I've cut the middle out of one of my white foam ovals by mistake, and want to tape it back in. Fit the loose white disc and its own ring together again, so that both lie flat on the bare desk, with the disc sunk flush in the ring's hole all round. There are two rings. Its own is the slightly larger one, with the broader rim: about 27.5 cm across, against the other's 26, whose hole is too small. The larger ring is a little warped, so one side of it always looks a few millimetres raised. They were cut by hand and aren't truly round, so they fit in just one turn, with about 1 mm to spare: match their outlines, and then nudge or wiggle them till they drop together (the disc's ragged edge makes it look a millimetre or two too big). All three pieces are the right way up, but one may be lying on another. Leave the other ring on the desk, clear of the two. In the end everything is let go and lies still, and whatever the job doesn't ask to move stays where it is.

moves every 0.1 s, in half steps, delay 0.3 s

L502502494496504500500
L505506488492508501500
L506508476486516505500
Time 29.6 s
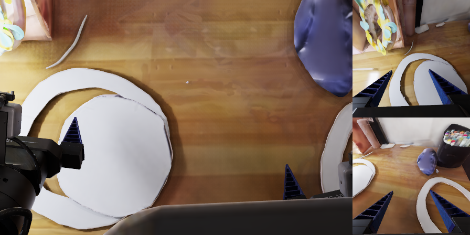C577 R551696279483557580598499522104e575633162 L444699298511560579599499487104e434654177

L510512467480522505500e416484520
L509514463475526506500e412484528
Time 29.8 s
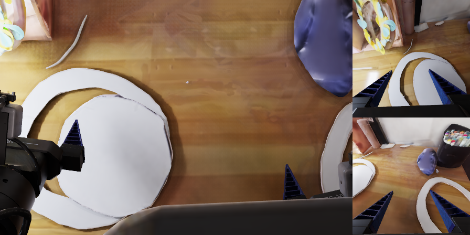C577 R551696279483557580598499522104e575633162 L444700297513562578599498485104e433654178

L513516461475528510500
L513514463477526510500
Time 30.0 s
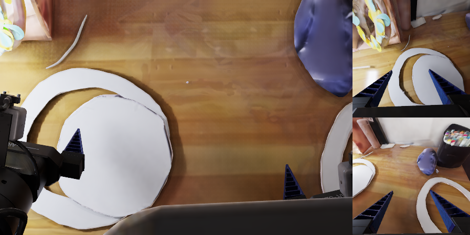C577 R551696279483557580598499522104e575633162 L445702293517567572598498479104e427653179

L515516461477528510500
L513516461477528512500
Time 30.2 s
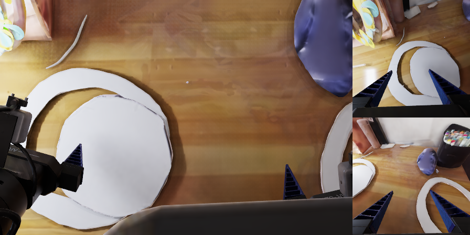C577 R551696279483557580598499522104e575633162 L446704289521574564595498470104e419652182

L513516459477526514500
L513516461479526515500
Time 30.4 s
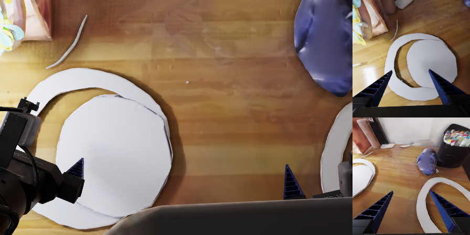C577 R551696279483557580598499522104e575633162 L448706284524580554592499461104e414651185

L512514467481524513500
L508510476487516509500
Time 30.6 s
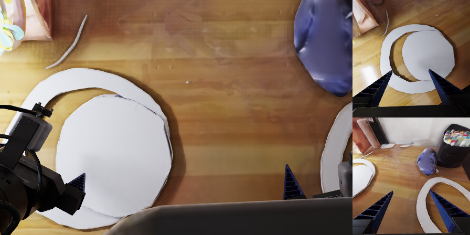C577 R551696279483557580598499522104e575633162 L449708280525586544588499452104e411651189

L507508482491514507500
L505508482491514507500
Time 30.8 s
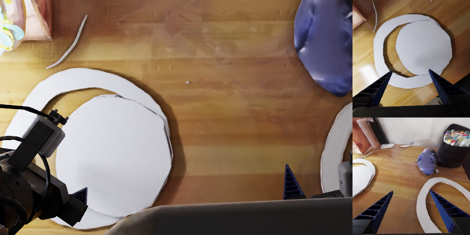C577 R551696279483557580598499522104e575633162 L450709276524591535583500444104e409651194

L505508484491510507500
L505506486494508506500
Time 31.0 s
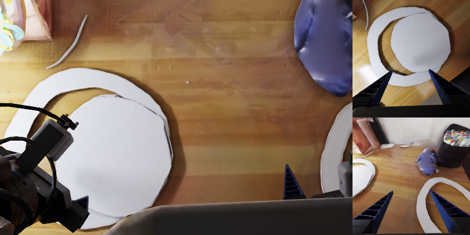C577 R551696279483557580598499522104e575633162 L451710273523593530580500440104e408651196

L505504490494508504500
L501504492496506504500
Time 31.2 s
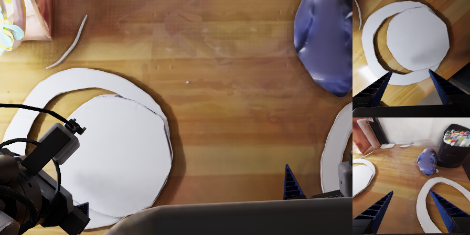C577 R551696279483557580598499522104e575633162 L451711271522594526577500436104e407651198

L501504492496506504500
L503506490496506506500e487494519
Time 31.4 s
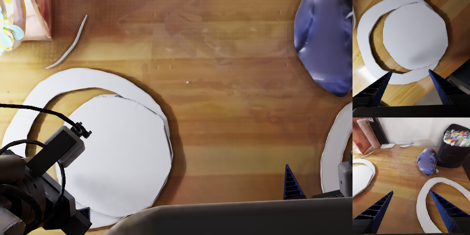C577 R551696279483557580598499522104e575633162 L452712270521595523575500434104e407651200

L503504492496506504500e485492519
L500502496
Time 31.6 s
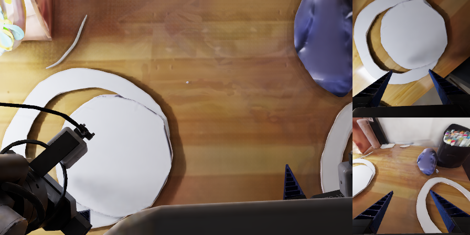C577 R551696279483557580598499522104e575633162 L452712269520596521574500432104e407651201

hold
hold
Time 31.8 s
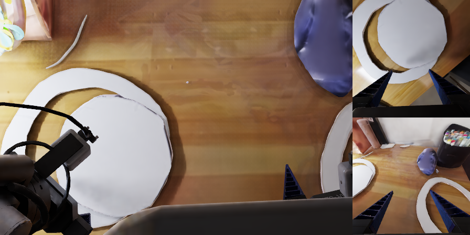C577 R551696279483557580598499522104e575633162 L452713268519596519572500431104e406651203

hold
L500506498
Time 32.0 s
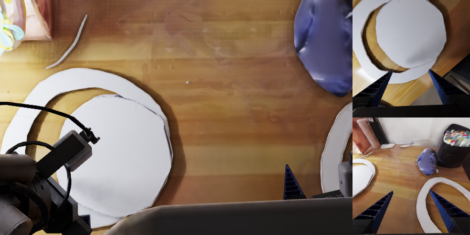C577 R551696279483557580598499522104e575633162 L452713268519597518572499430104e405650204

L502510498
L500512498
L500512498
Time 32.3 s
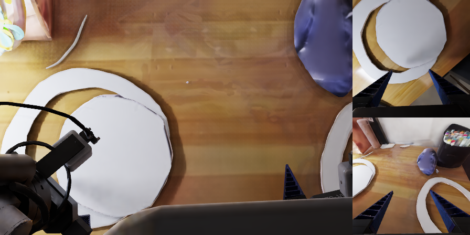C577 R551696279483557580598499522104e575633162 L452713268519597518572499430104e405650204

L500512496
L502512496
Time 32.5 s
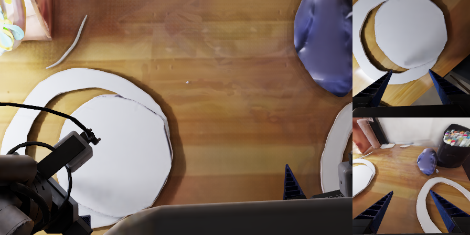C577 R551696279483557580598499522104e575633162 L452714268518597518571500430104e405650203

L502514496
L502514498
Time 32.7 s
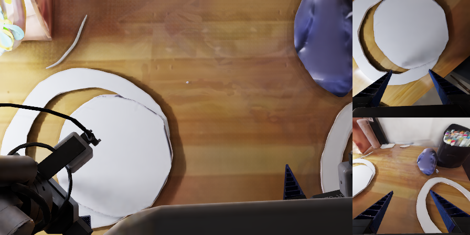C577 R551696279483557580598499522104e575633162 L452715268518597518571500430104e405651203

L502508498e494496502
L502504498e494496504
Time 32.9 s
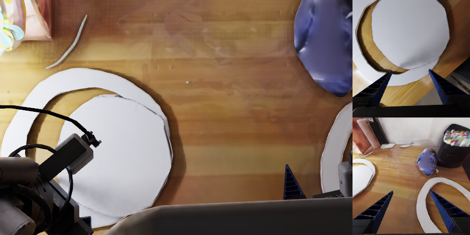C577 R551696279483557580598499522104e575633162 L452716267518597518571500430104e406651202

L500504500
L500506500
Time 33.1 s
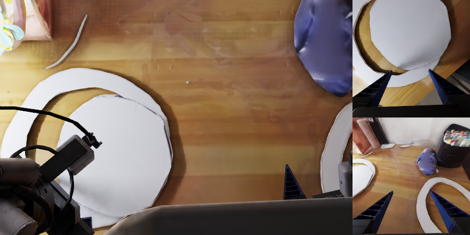C577 R551696279483557580598499522104e575633162 L452717267519597518572499430104e406651202

L500506500
L500506500
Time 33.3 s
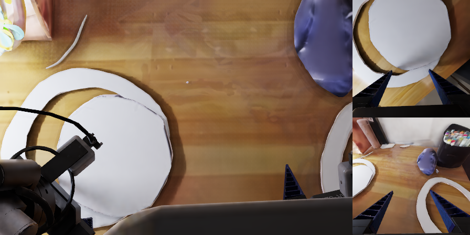C577 R551696279483557580598499522104e575633162 L452718267519597518572499430104e405650203

L500506500
L500506500
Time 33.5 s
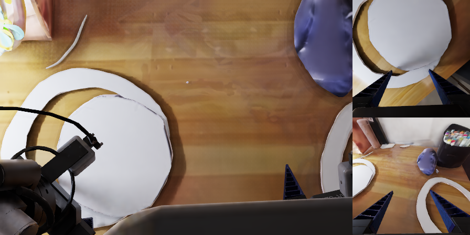C577 R551696279483557580598499522104e575633162 L452718267519597518571499430104e405650203

L502506498
L502506498
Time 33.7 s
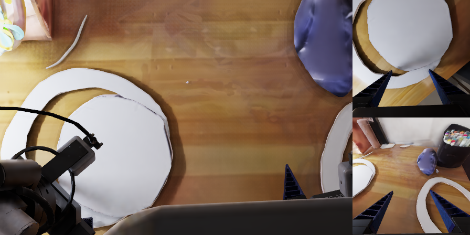C577 R551696279483557580598499522104e575633162 L452719267518597518571500430104e405650203

L502506498
L500500500
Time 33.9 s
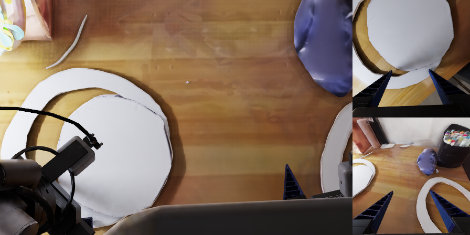C577 R551696279483557580598499522104e575633162 L452719267518597518571500430104e405650202

hold
hold
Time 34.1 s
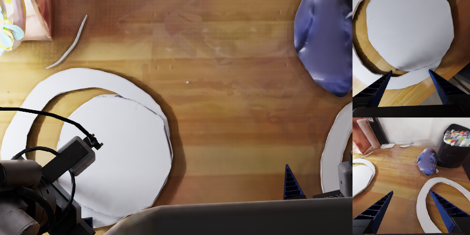C577 R551696279483557580598499522104e575633162 L452720267518597518571500430104e405650202

hold
L500498500
L500496500
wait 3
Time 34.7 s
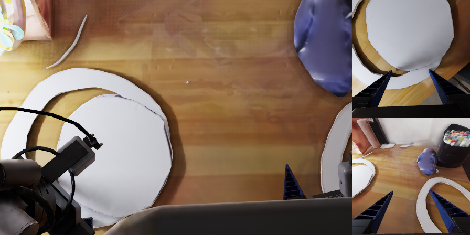C577 R551696279483557580598499522104e575633162 L452719267518597518571499430104e405650202

hold
hold
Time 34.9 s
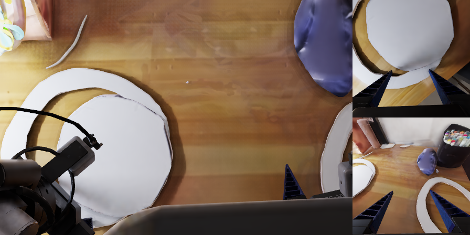C577 R551696279483557580598499522104e575633162 L452719267518597518572499430104e405650202

L504500504
L508500507
L517500513
L523502520502500502500
L532502530
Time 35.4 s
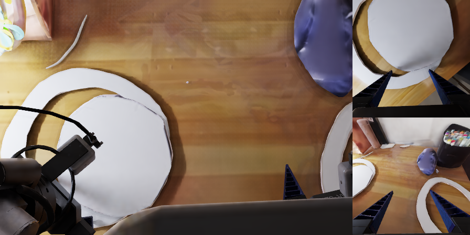C577 R551696279483557580598499522104e575633162 L452719268519597518572499430104e405651203

L540502535
L541500541
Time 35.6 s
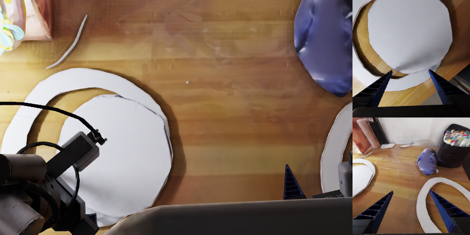C577 R551696279483557580598499522104e575633162 L454719269518597519572500430104e407652205

L539500541
L539500541
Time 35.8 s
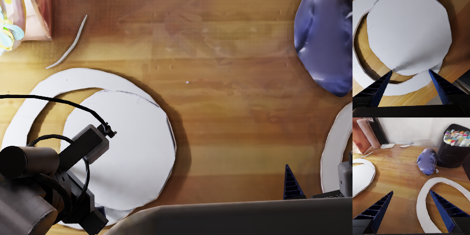C577 R551696279483557580598499522104e575633162 L458719273518597519572501430104e410654209

L539502541
L541502541
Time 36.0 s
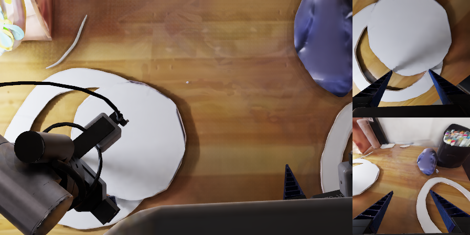C577 R551696279483557580598499522104e575633162 L462719277518597519572500430104e413656214

L539502541e524500554
L539500541e524496554
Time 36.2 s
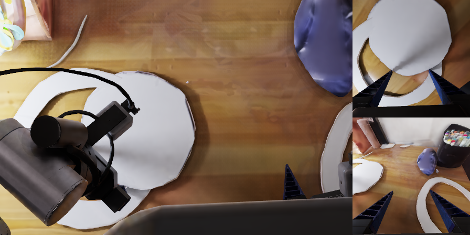C577 R551696279483557580598499522104e575633162 L466719281518597519572500430104e417657219

L539500541
L541502539
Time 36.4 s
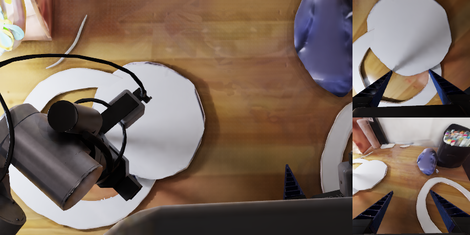C577 R551696279483557580598499522104e575633162 L470719285518597519572500430104e420657224

L539502539
L539502541
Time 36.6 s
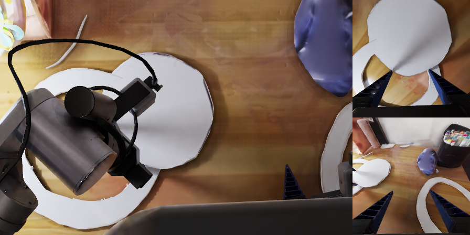C577 R551696279483557580598499522104e575633162 L474719290518597519572501430104e423657229

L539500541e524484552
L539500541e522478554
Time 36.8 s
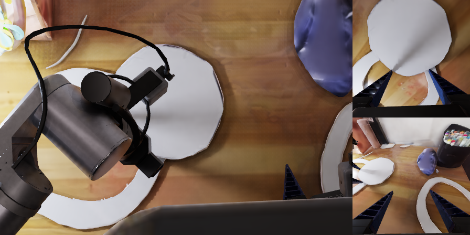C577 R551696279483557580598499522104e575633162 L479719294518597519572500430104e427657233

L533502538
L522502524
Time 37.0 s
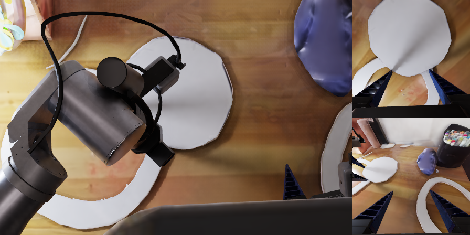C577 R551696279483557580598499522104e575633162 L483719298518596519572500430104e430656238

L519502517
L521502518
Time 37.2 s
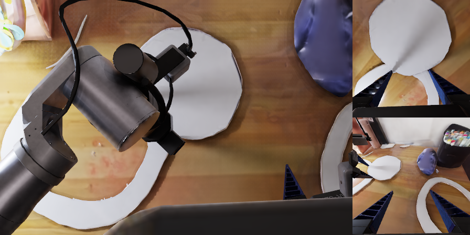C577 R551696279483557580598499522104e575633162 L487719302518596519572501430104e432654243

L521502518e506482530
L515502515e498480530
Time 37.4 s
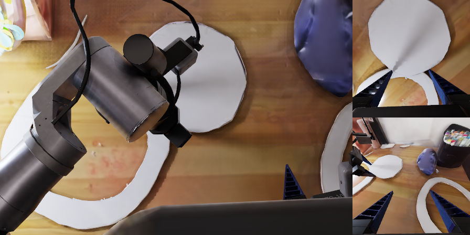C577 R551696279483557580598499522104e575633162 L489719305518597519572501430104e435653246

L505502512
L505502508
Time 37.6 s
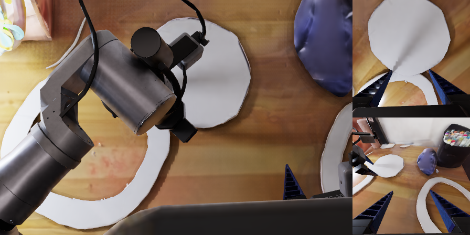C577 R551696279483557580598499522104e575633162 L491719307518596519572500430104e436652248

L509502509
L511502509
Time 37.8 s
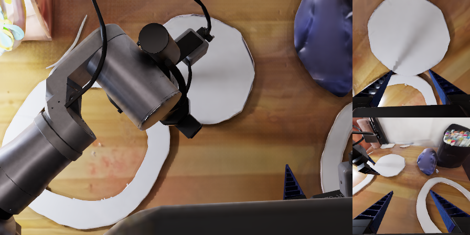C577 R551696279483557580598499522104e575633162 L493719308518597519572500430104e436650251

L510502507e499486518
L508500507e495484520
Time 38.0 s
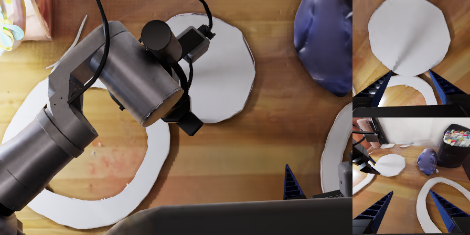C577 R551696279483557580598499522104e575633162 L493719309518597519572501430104e437649252

L498502506
hold
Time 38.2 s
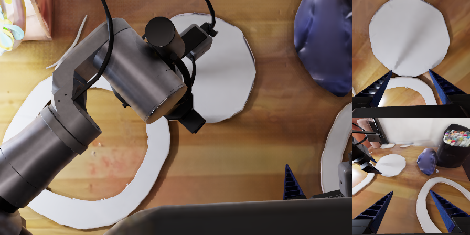C577 R551696279483557580598499522104e575633162 L495719310518597519572500430104e438649253

hold
hold
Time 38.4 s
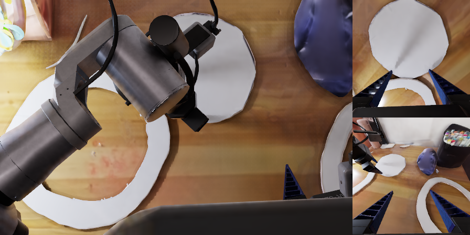C577 R551696279483557580598499522104e575633162 L495719311518596519572500430104e438647254

L496500498
L494498496
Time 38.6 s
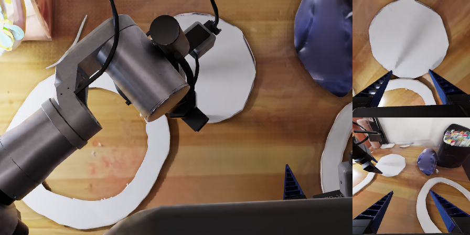C577 R551696279483557580598499522104e575633162 L495719311518597519571501430104e438647255

L495484492
L493472491
L496448498e479482517
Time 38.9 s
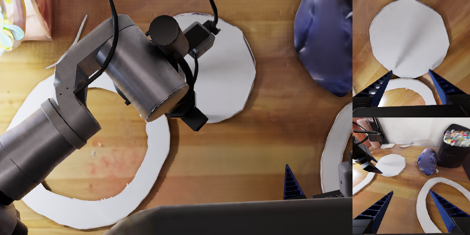C577 R551696279483557580598499522104e575633162 L495719311518597519572501430104e437647255

L500432500e480474525
L504438504
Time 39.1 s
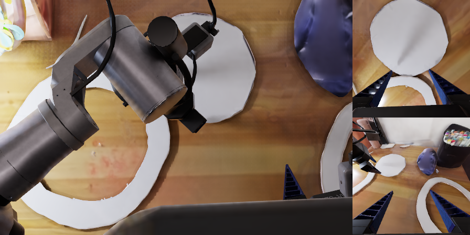C577 R551696279483557580598499522104e575633162 L494717310517597519572501430104e436647255

L504454502
L500476502
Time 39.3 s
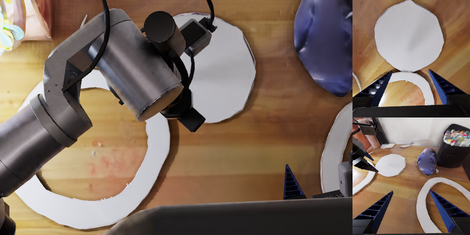C577 R551696279483557580598499522104e575633162 L493711309518597518572500431104e434645256

L500492502
hold
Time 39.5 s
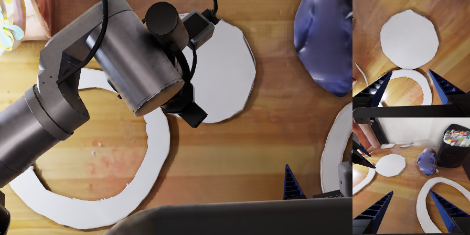C577 R551696279483557580598499522104e575633162 L494705309518597519572500430104e433643258

hold
L497504490498496500500
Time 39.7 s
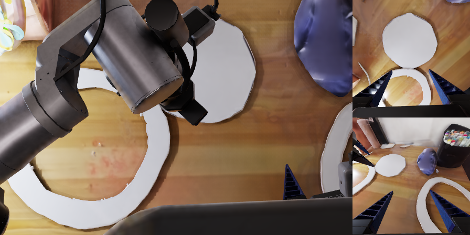C577 R551696279483557580598499522104e575633162 L494703310518597519572501430104e433643259

L495510480498490500500
L491520461500480500486
L488526445500474500486
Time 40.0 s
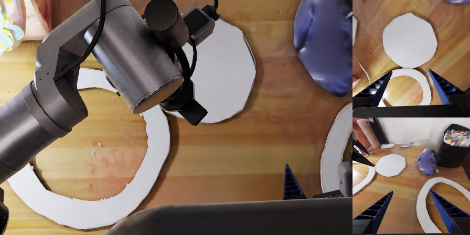C577 R551696279483557580598499522104e575633162 L494703309518597519572500431104e433643258

L486530437500472500480e475522464
L488526443500474500487e476516470
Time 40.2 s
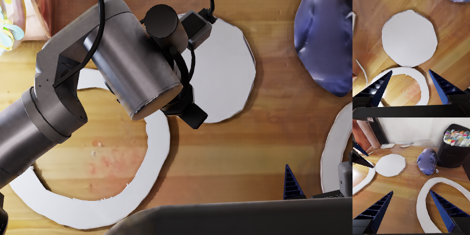C577 R551696279483557580598499522104e575633162 L493705307517597520576500435101e432644256

L491520457500484500493
L494516466500486500488
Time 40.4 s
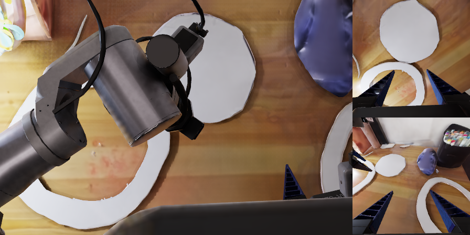C577 R551696279483557580598499522104e575633162 L491708301514597521583500444088e430647252

L492514471500486500489
L496512472500488500494
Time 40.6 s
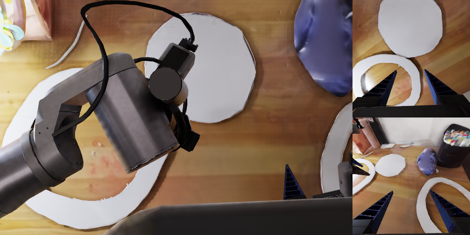C577 R551696279483557580598499522104e575633162 L490710296513597523587500451078e428649249

L498510478500490500500e490500495
L499508480498494500500e488496501
